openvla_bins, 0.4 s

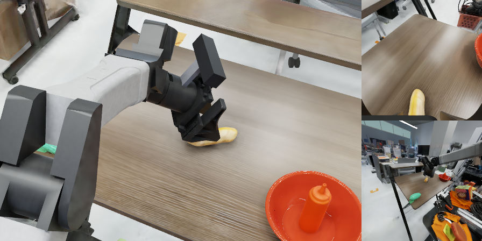R 55 8 840, 79 25 55, 18 77 -61, 58. Camera 698, 0 -66 -75

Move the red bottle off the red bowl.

142 127 86 127 118 109 200
